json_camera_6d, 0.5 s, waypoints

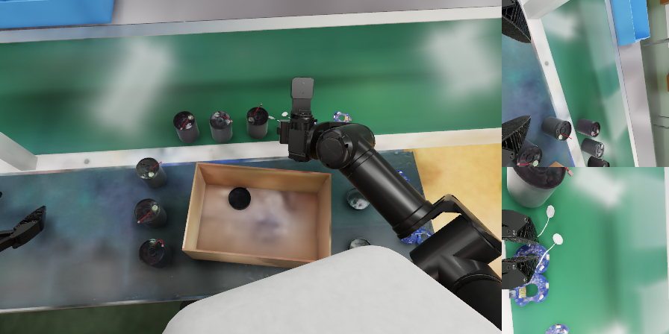R 113 -118 947, 2 -24 97, 100 3 -2, 15. L -448 62 668, 21 -48 85, 96 27 -9, 92. Camera 861, 0 -38 -93
{"right": {"position": [0.113, -0.118, 0.947], "rotation": [0.023, -0.971, -0.237, 0.999, 0.028, -0.017], "gripper": 0.015}, "left": {"position": [-0.448, 0.062, 0.668], "rotation": [0.189, -0.831, -0.523, 0.958, 0.272, -0.087], "gripper": 0.092}}

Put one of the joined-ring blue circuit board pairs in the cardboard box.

{"right": {"position": [0.074, -0.104, 0.848], "rotation": [-0.433, -0.848, -0.306, 0.843, -0.501, 0.197], "gripper": 0.009}, "left": {"position": [-0.448, 0.062, 0.668], "rotation": [0.189, -0.831, -0.523, 0.958, 0.272, -0.087], "gripper": 0.092}}
